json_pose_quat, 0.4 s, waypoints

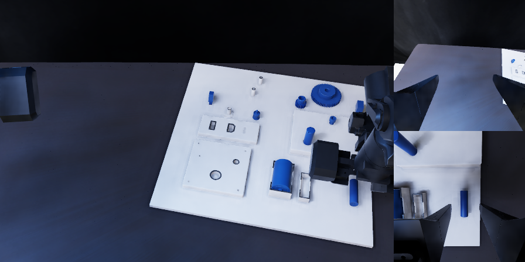R 324 -309 47, 24 -7 -97, -29 -96 0, 44. L 350 253 290, 77 1 -63, 1 -100 -1, 86. Camera -103 4 723, 64 -5 -76, -8 -100 0
{"right": {"position": [0.324, -0.309, 0.047], "rotation": [0.018, 0.981, -0.144, 0.125], "gripper": 0.044}, "left": {"position": [0.350, 0.253, 0.290], "rotation": [0.006, -0.903, -0.002, -0.429], "gripper": 0.086}}

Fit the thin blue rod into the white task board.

{"right": {"position": [0.324, -0.307, 0.024], "rotation": [0.020, 0.982, -0.143, 0.126], "gripper": 0.028}}
